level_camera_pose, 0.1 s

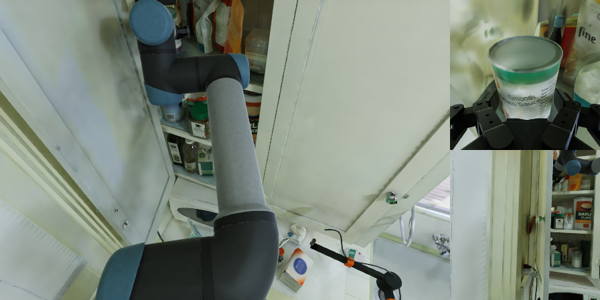R -172 309 721, -12 46 88, 99 0 14, 71. Camera 1332, 0 75 66, 100 0 0
R457577430488546588599500514071

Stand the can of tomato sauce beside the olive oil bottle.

R464578412505548588600501494031
